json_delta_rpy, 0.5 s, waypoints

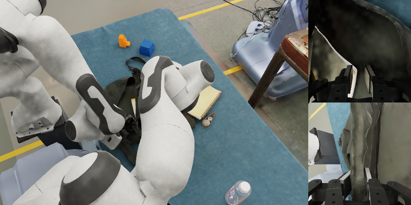R 395 3 214, -41 48 -77, 78 -26 -57, 13. L 333 0 34, 72 11 -69, -68 -11 -72, 19. Camera 172 -516 1048, 25 48 -84, 89 -45 0

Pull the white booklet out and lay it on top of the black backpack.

{"right": {"position": {"x": -1.5, "y": 0.1, "z": -0.8}, "rotation": {"roll": 0.3, "pitch": 0.3, "yaw": -0.2}, "grip": 0.00}, "left": {"position": {"x": 12.3, "y": 1.7, "z": 2.2}, "rotation": {"roll": 0.6, "pitch": -0.8, "yaw": 0.1}}}
